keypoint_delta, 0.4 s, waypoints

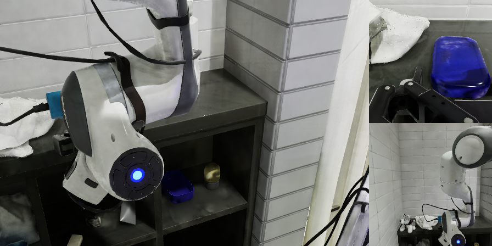R -182 430 698, -37 34 86, 92 0 40, 88. Camera 441, 0 51 86, 100 0 0

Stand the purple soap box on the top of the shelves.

R528489453500501499501501499
